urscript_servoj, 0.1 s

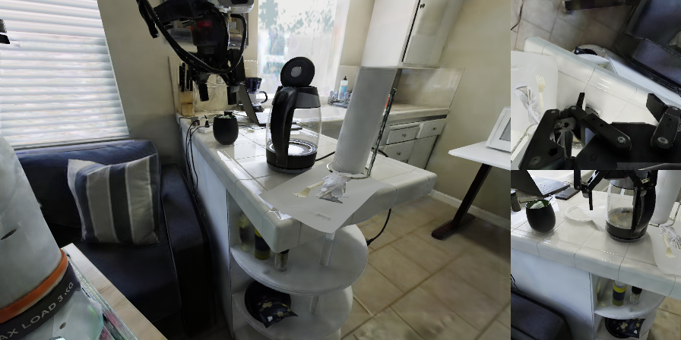R joints -2 -36 -2 -141 -2 110 0, 383 -29 519, 7 -1 -100, 6 100 0, 88. Camera 26 -379 579, 75 51 -42, 57 -82 2
servoj([-0.0367, -0.6217, -0.0290, -2.4661, -0.0310, 1.9275, 0.0048])
rq_move(0)

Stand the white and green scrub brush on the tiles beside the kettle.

servoj([-0.0291, -0.5655, -0.0151, -2.4167, -0.0228, 1.9378, 0.0645])
